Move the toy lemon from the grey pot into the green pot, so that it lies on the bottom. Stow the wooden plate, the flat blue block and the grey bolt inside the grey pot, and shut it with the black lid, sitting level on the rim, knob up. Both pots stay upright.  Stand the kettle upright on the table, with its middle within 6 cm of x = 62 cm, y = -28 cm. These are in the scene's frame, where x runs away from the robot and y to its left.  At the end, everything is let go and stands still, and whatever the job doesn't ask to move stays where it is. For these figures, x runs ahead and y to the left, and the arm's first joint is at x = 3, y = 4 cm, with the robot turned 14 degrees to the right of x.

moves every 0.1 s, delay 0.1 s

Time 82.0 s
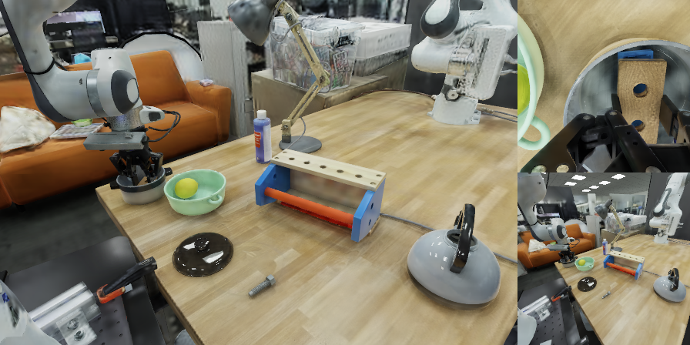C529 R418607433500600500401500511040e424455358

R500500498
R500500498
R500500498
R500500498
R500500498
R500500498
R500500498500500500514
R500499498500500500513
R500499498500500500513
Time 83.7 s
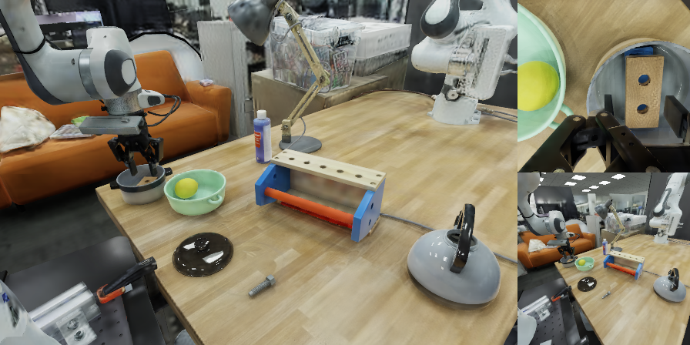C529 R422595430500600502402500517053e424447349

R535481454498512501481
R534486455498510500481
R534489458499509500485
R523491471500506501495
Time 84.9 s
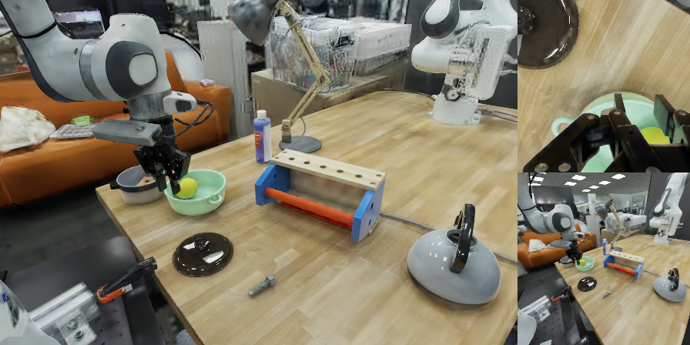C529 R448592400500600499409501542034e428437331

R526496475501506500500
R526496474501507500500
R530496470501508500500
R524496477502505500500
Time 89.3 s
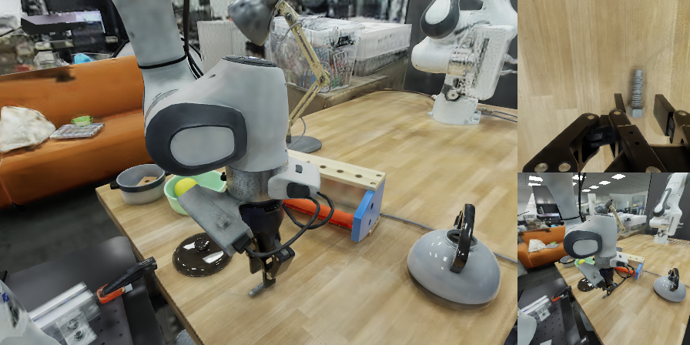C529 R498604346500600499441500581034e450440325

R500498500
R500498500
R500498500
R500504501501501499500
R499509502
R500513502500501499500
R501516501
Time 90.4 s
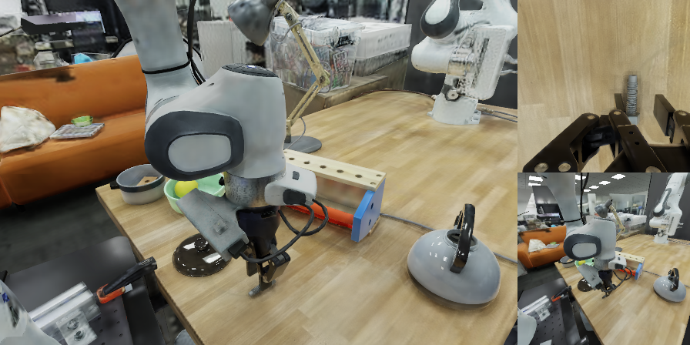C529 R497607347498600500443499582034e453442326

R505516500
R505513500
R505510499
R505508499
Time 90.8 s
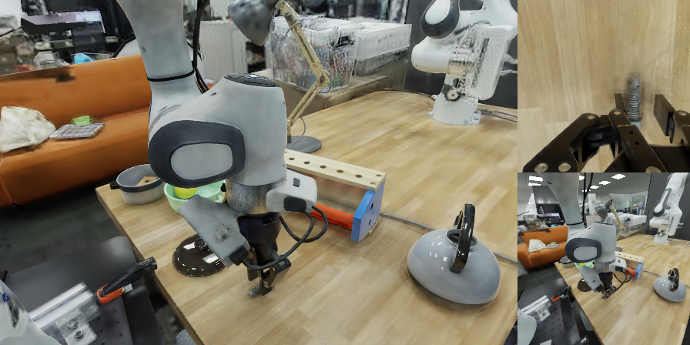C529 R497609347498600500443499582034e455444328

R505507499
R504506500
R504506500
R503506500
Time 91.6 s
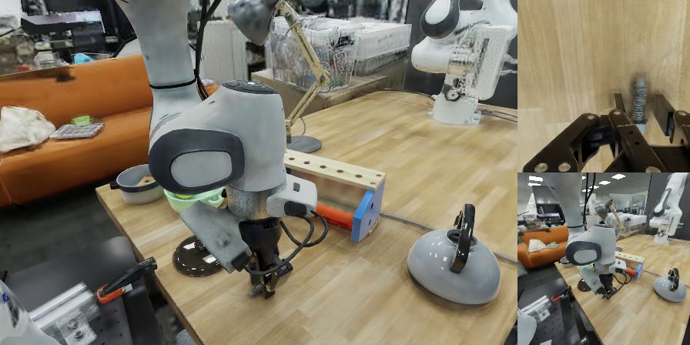C529 R498612347500600499442500582034e458446329

hold
hold
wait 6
R500498500501501500466
R500498500501501500466
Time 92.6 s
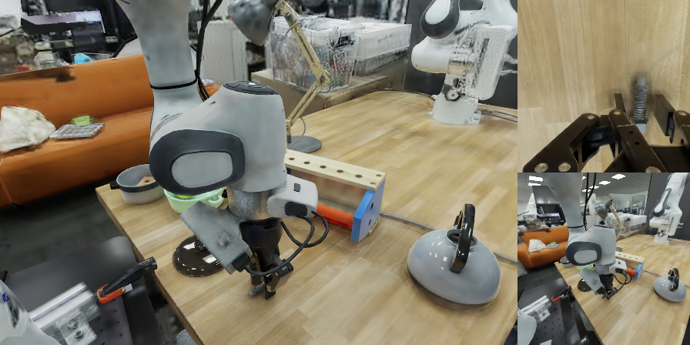C529 R498612347500600500442500582033e458446329

R500498500500500500469
R500498499500500500479
R499499499500500500489
R499499499500500500491
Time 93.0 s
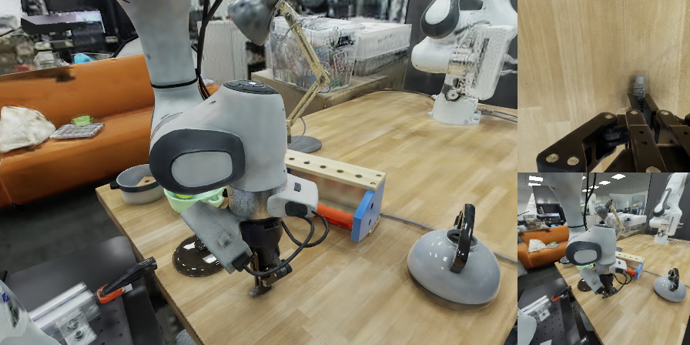C529 R498611347500600500443500582010e458445328

R499499499500500500491
R499499499500500500491
R499483499
R499468499
R498453499
R495444501
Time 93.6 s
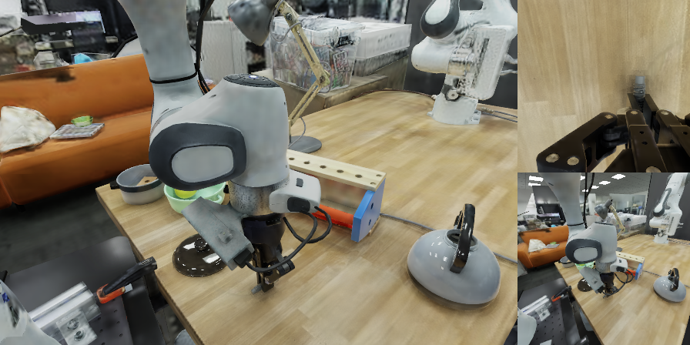C529 R500608346501600500443500582010e455443327

R491456503
R489472502
R489487501
R491497499498502502491
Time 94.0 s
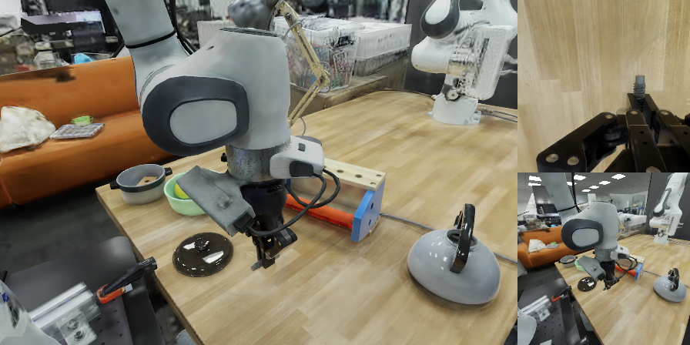C529 R500595347501600502441500581010e444436319

R494501499498502502491
R496502500498502501491
R498501501
hold
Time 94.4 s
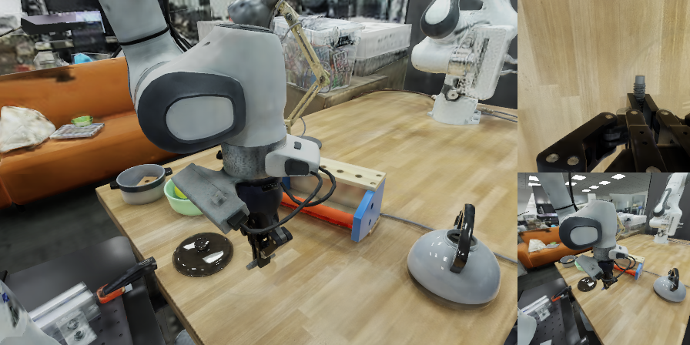C529 R498595347500600501442500581010e442436318

hold
hold
hold
hold
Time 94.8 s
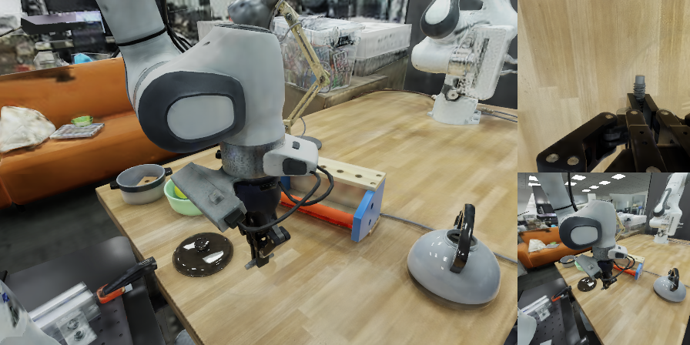C529 R498595347500600500443500582010e442436318

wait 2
R491498511500499500491
R480496522500497500491
R471494532500496500491
R473493528501497500491
R470491529501497500491
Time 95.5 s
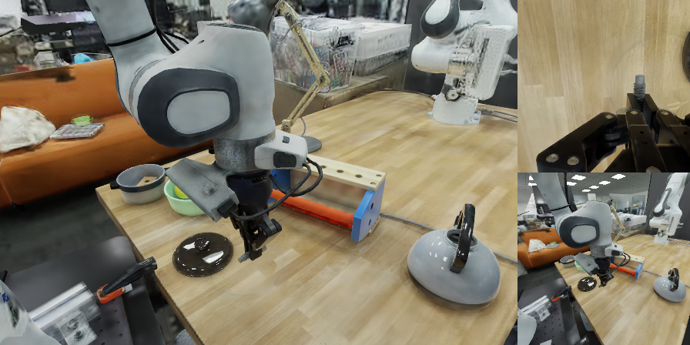C529 R494595353500600499441501581010e441435319

R469490528501497500491
R466489531501497500491
R472490525
R471490525501497500491
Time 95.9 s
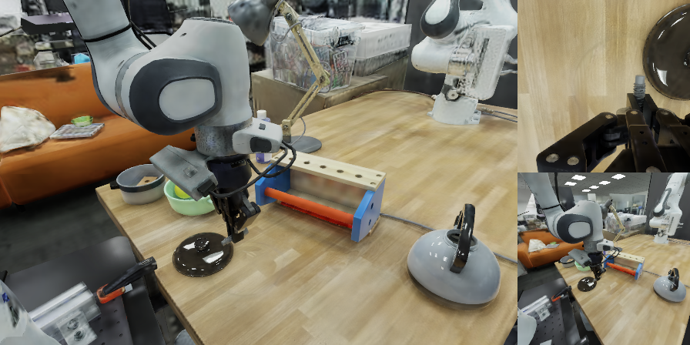C529 R486593362500600499438501579010e437435319

R470490526501497500491
R466489530501496501491
R471491525501497501491
R471490527500497500491
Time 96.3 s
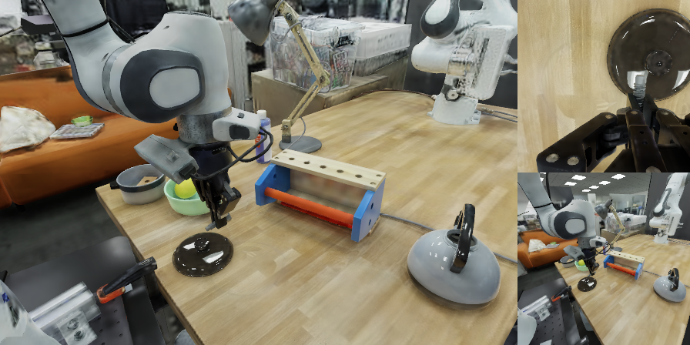C529 R477591370500600500435500576010e434434319

R471490529500497500491
R469490534500497500491
R475491528
R474492529501497500491
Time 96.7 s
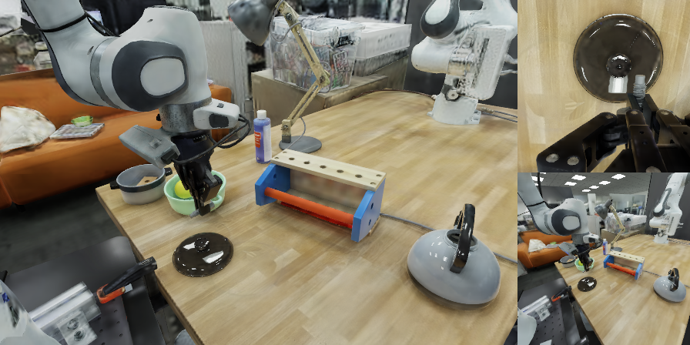C529 R469589378500600500433500574010e431434319

R473492531500497500491
R469492534500496500491
R475493529
R474494530500497501491
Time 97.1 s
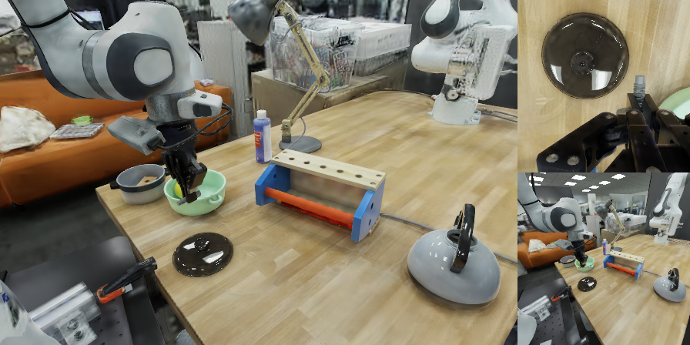C529 R461587387501600500430500572010e429434321

R473496531500497501491
R469497536500497501491
R474499530
R472502532499497501491
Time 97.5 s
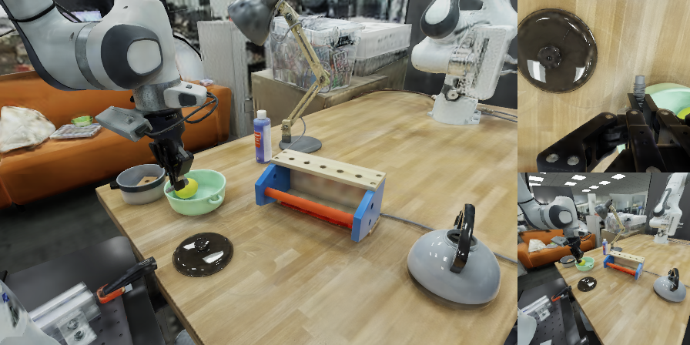C529 R453585395501600501428500570010e427434322

R471503533499496501491
R468503537499496501491
R473504531499497501491
R472505532499497501491
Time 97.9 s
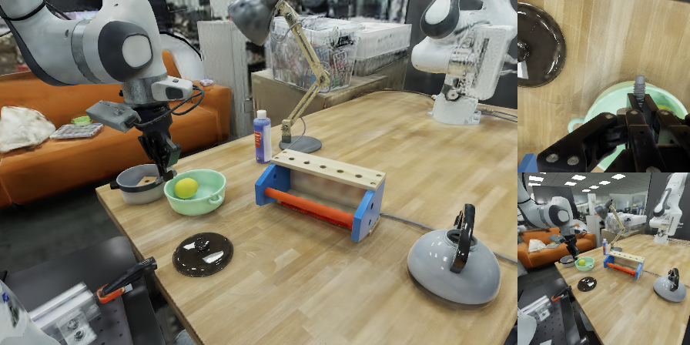C529 R445584404500600501426500567010e426435325

R471506534499497501491
R468507538499496501491
R473507532499497501491
R471511533499497501491
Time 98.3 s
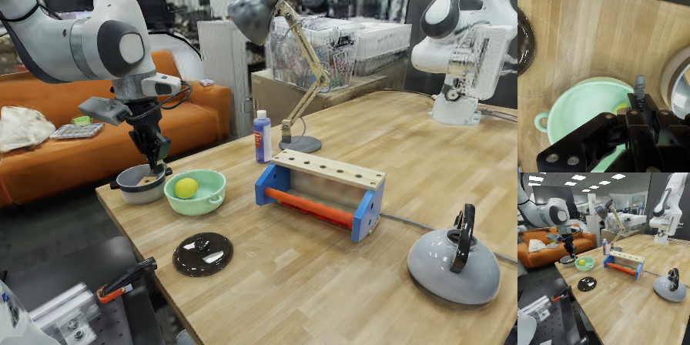C529 R437584412501600501423500564010e426437330

R470513534499497501491
R468515536499496501491
R472514531499497501491
R475516528499497501491
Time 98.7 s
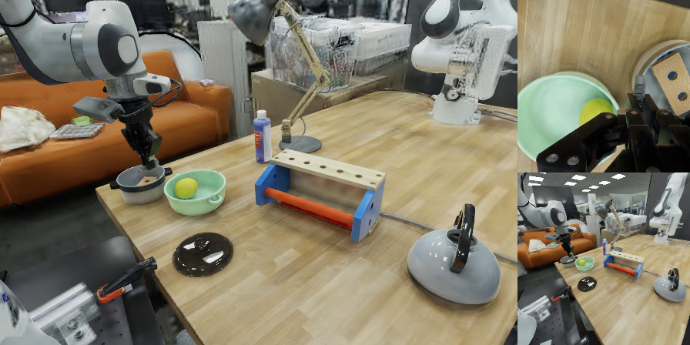C529 R430586421501600501421500562010e425439336

R479517524
R481516521498498501491
R482515519
R484513517499498501491
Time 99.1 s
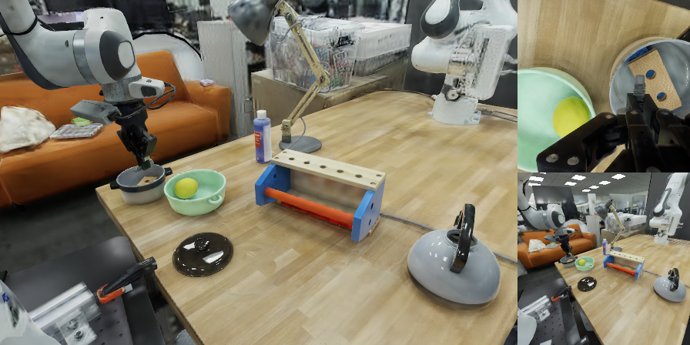C529 R424589427501600501420500560010e425442342

R486512515
R488511512
R488510511
R488509511
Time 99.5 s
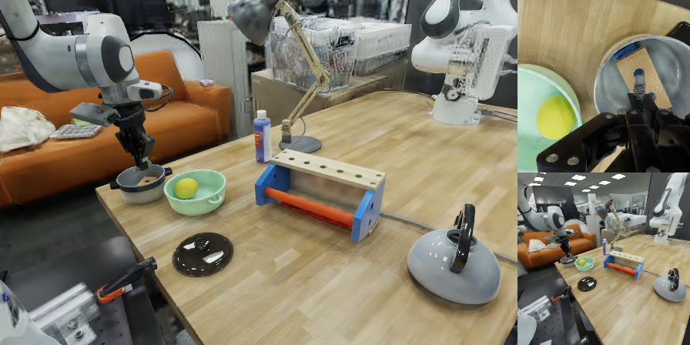C529 R422591430501600501419501559010e425445346

R488509511499499501491
R490508509
R492507507
R494506505
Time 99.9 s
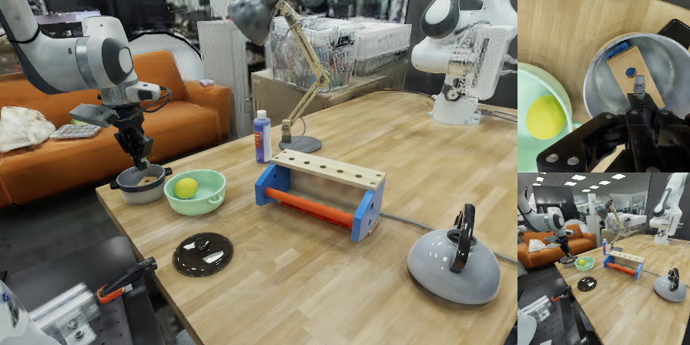C529 R420592432501600501419501558010e424446348

R495505504
R495505503
R496503502
R497502501
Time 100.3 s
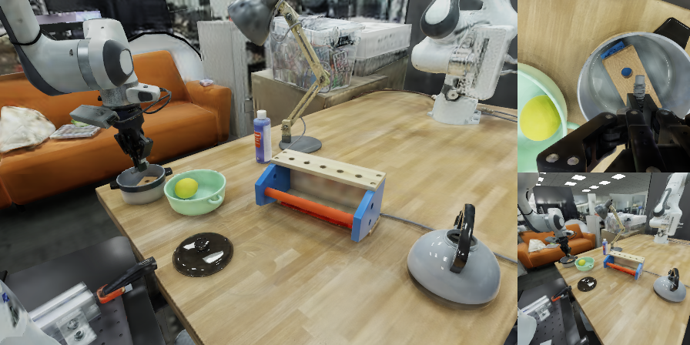C529 R419593433501600500418501558010e425447349

hold
hold
hold
R501499499
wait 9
R500508499
R500515499
R501520499
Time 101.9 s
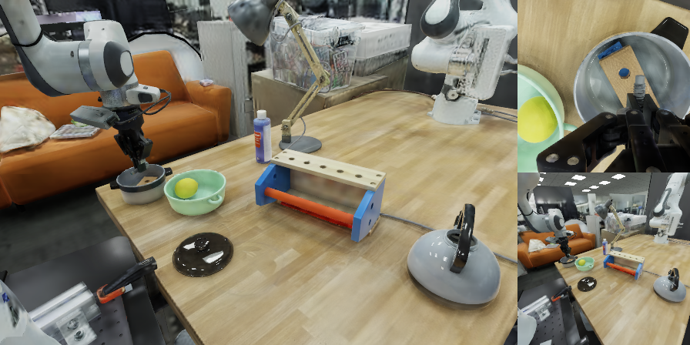C529 R419594433500600499418501558010e425448350

R501523500
R501522502
R502520505
R503518506
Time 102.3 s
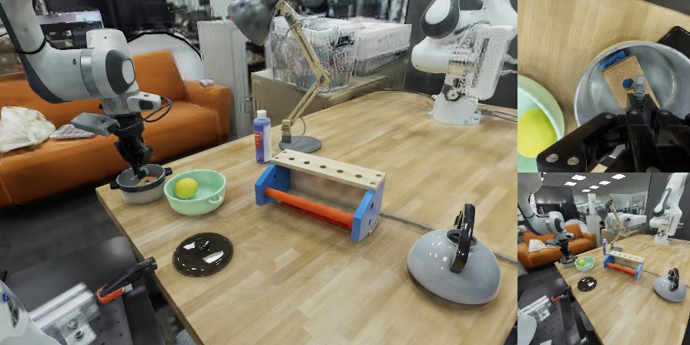C529 R418598431500600497418501558010e425449352

R503516507503500500491
R503516508503500500491
R503515508503500499491
R503513508503499499491
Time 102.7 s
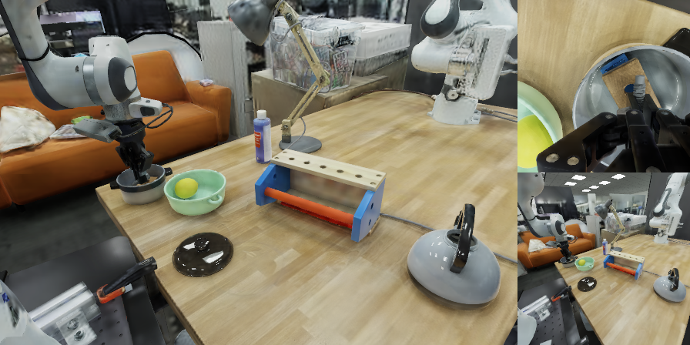C529 R418602431499600498419501558010e426451354

R503510509
R502508509
R502506509
R502506508
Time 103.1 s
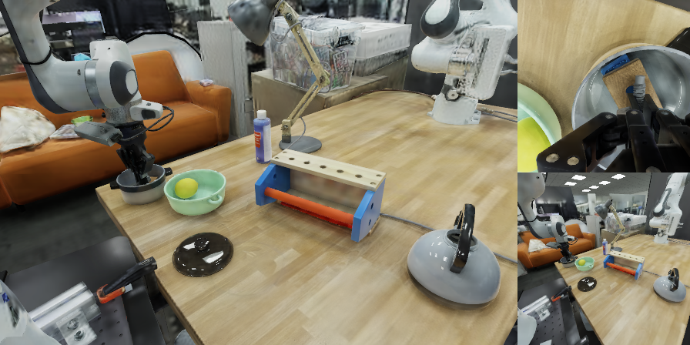C529 R418603431499600498418501558010e426452355

R502506508
R501506506
R500504504
R499502503
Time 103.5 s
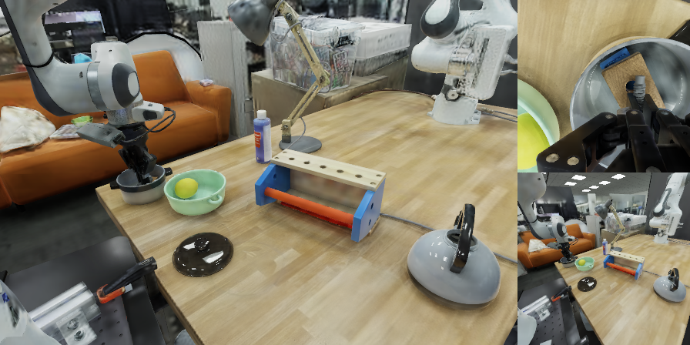C529 R419604433500600500418500557010e426453356

hold
hold
hold
hold
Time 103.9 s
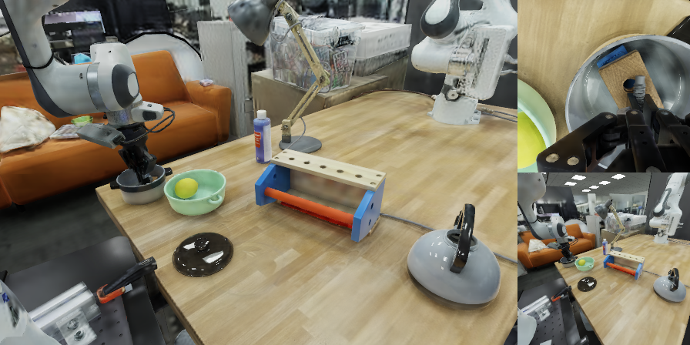C529 R419604433500600500418500557010e425453356

hold
R500500499500500500522
R500500499500500500522
R500500499500500500521
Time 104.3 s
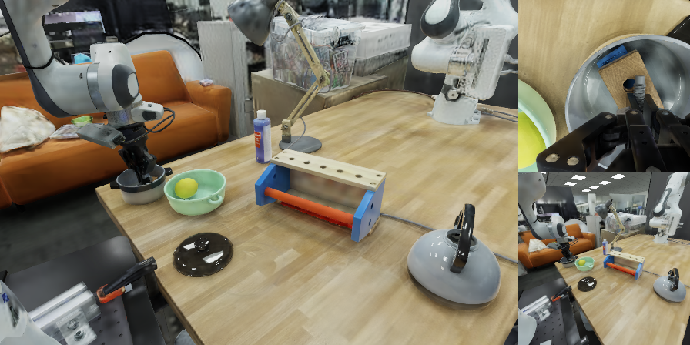C529 R419604433500600500418500557015e425453356

R500499499500500500512
R501483499
R501467499
R511456485500505500500
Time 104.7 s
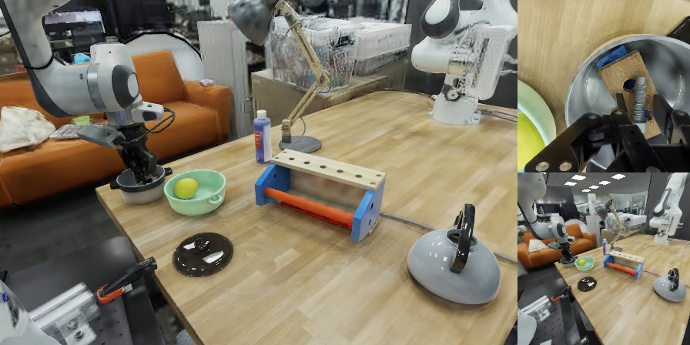C529 R419604434500600501418500557032e425452356

R522449468499509500500
R529455453498512501500
R532464444497513501500
R531473442497513501500
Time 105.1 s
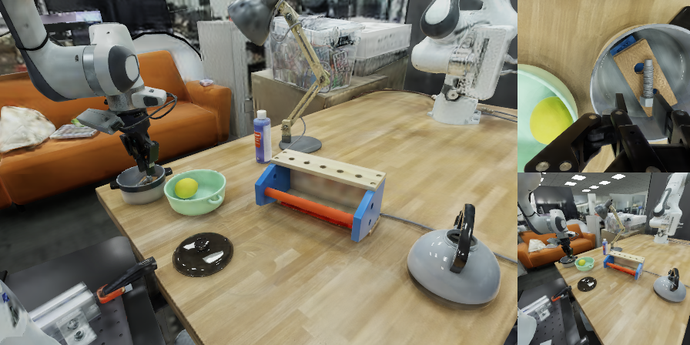C529 R424594431501600502423499563032e426446348

R523480451498511501500
R522484453498511501521
R522487453499511501521
R525488452500512501518
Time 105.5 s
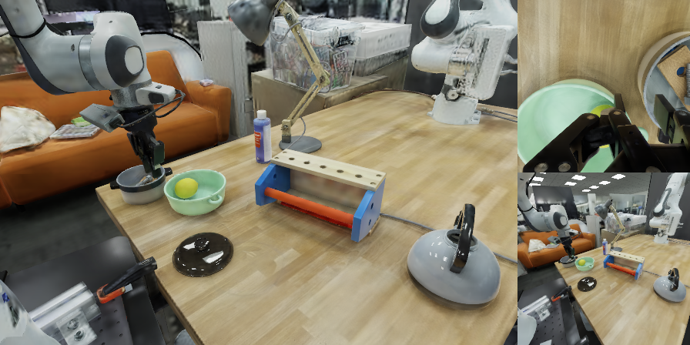C529 R433590419501600500430501572039e426441339

R521489459500510501508
R523491459501510501500
R524493458501511501500
R526495455501512501500
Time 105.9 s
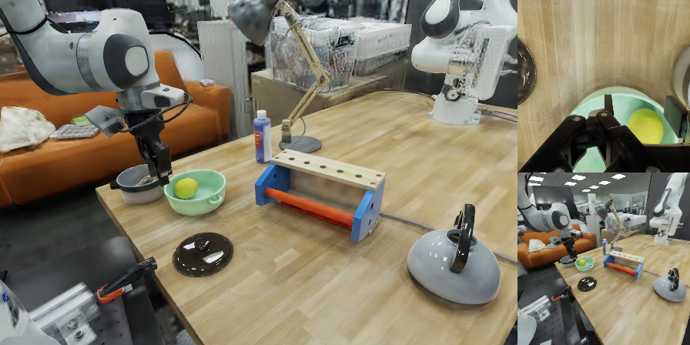C529 R440589408501600499438501579053e427438333

R522495461501510501500
R522497461501510501500
R522499461501510501500
R525501457501511501500
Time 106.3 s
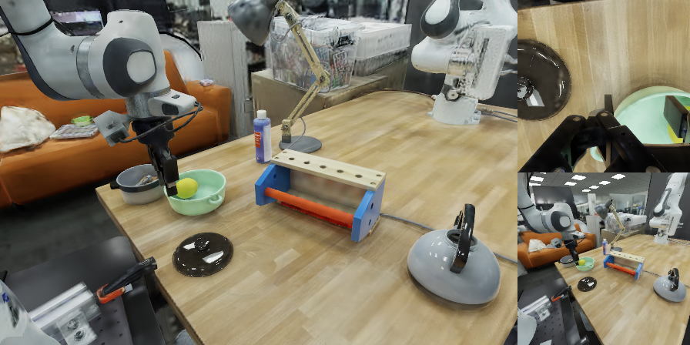C529 R448590398500600499447501585053e428436329

R521500463501509500500
R522503463502509500500
R522505463502509500500
R524507460501510501500
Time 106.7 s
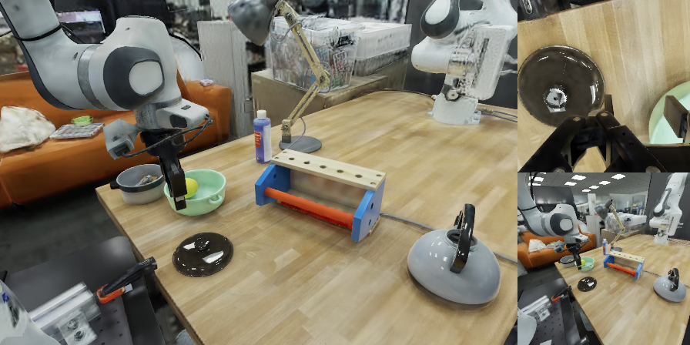C529 R455593389501600499457501590053e430436326

R520505465501508501500
R519505469501506501500
R516506473501505501500
R514506476501504500500
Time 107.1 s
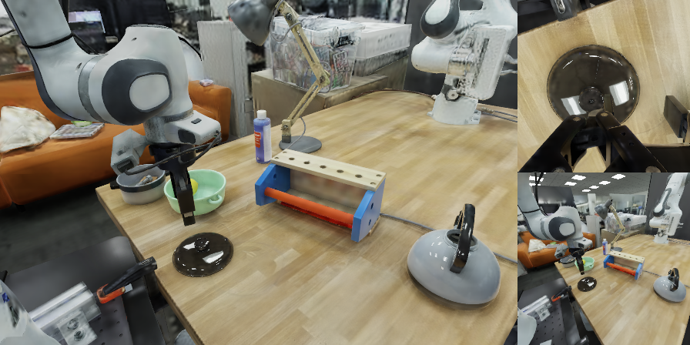C529 R461595380500600499466501594053e432436326

R512507478501503500500
R510506481
R509506483500501501500
R508505485
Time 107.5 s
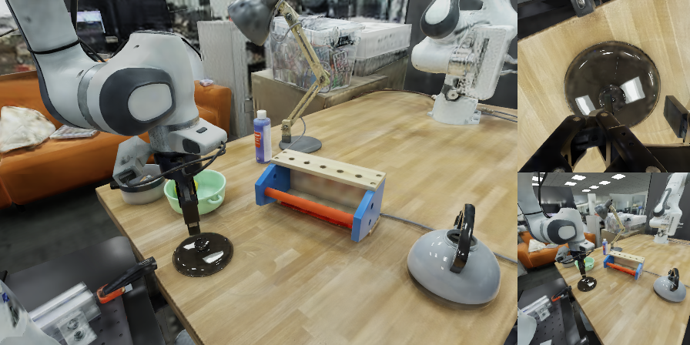C529 R464597375501600500471501596053e433436326

R508504486501501501500
R507504487
R507504487501501501500
R504503488
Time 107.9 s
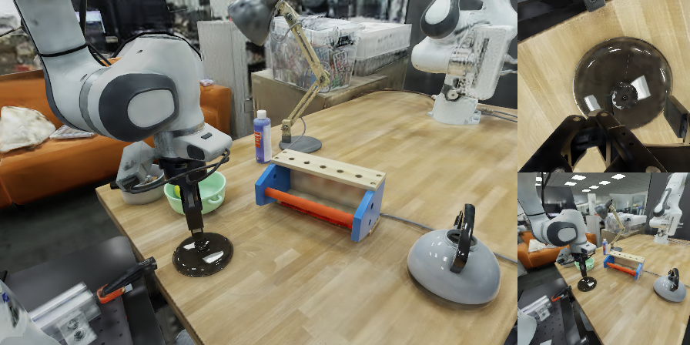C529 R467599372500600500474500596053e435436326

R502502491
R500501493
R499501495
R499500495
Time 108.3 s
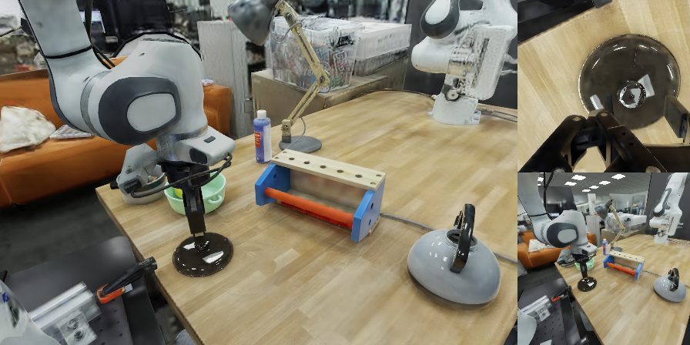C529 R468599371500600500475500597053e435437327

R499500495
R500500495
R500499497
R500499498
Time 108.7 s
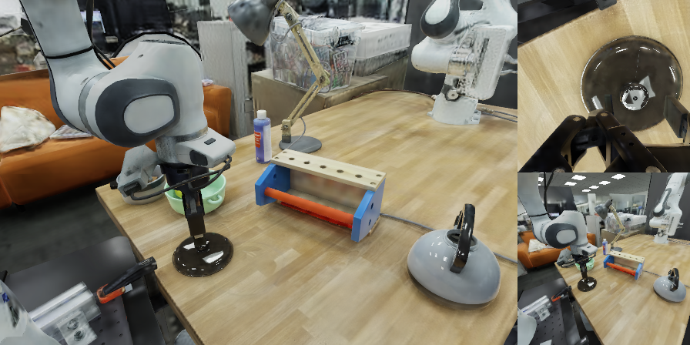C529 R468600370500600500474500597053e436437327

hold
hold
hold
hold
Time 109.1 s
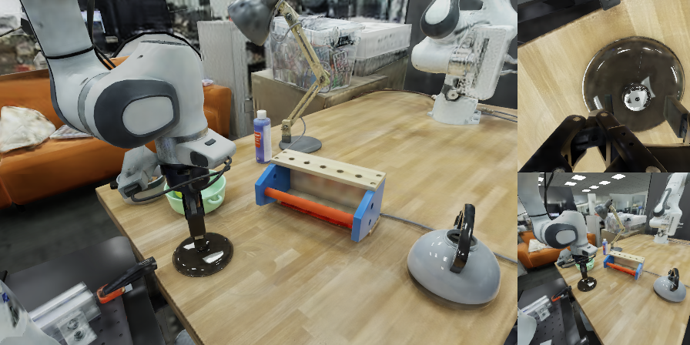C529 R468600370500600500473499596053e436437327

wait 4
R500504501
R500509501
R500513501
R500516501
R501518500
R502519501
